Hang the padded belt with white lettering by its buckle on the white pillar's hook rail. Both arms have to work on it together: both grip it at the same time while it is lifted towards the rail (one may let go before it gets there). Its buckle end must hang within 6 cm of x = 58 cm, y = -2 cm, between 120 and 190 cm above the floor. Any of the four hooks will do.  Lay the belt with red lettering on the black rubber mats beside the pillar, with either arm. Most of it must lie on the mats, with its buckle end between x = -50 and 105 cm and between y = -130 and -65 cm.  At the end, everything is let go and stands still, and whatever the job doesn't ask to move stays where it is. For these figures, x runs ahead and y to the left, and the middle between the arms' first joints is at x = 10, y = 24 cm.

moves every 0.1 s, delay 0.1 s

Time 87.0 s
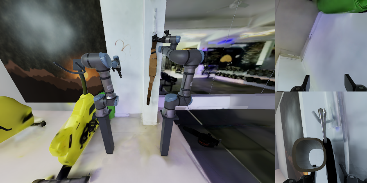C520 R559426559421485560559512580040 L430553565502591542462462584060

hold
hold
hold
hold
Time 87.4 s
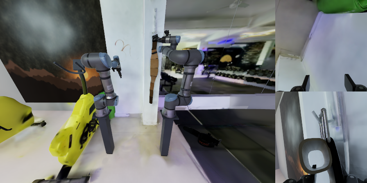C520 R559426559421485560559512580040 L430553565502591542462462584060

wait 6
R514501490
R542505469
R567511445
R571515438
R556513449
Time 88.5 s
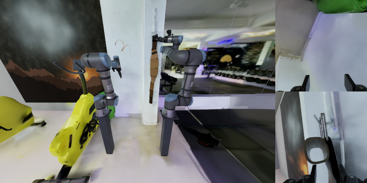C520 R569427551421485560558512580040 L430553565502591542462462584060

R535510465
R519506480
R509504490
R504502495
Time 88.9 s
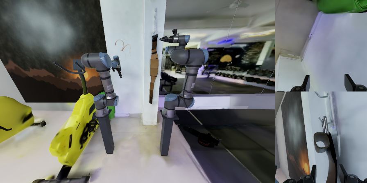C520 R578430543421485560558512580040 L430553565502591542462462584060

R502501498
hold
hold
hold
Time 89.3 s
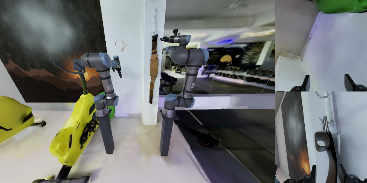C520 R578430542421485560559512580040 L430553565502591542462462584060

hold
hold
hold
hold
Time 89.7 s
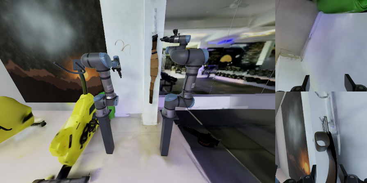C520 R578430542421485560559512580040 L430553565502591542462462584060

hold
hold
hold
hold
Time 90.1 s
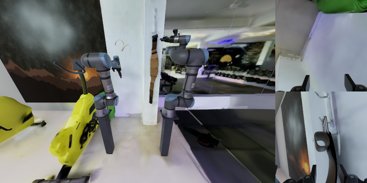C520 R578430543421485560559512580040 L430553565502591542462462584060

hold
hold
hold
hold
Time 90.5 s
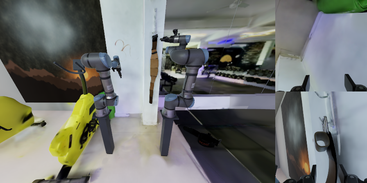C520 R578430543421485560559512580040 L430553565502591542462462584060

done
